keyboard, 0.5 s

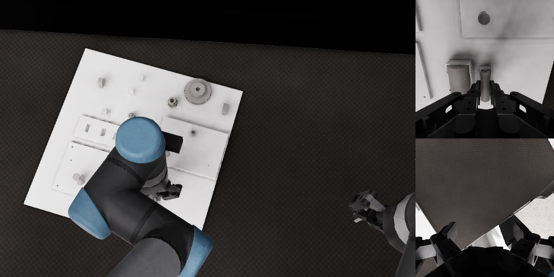R 270 801 80, 1 100 -1, 75 -1 -66, 85. L -116 1064 194, -3 99 -12, 96 0 -28, 14. Camera 1111, 0 96 28, 100 0 0

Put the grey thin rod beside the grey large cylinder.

L> a1 f2 s1 i4 l1 x14
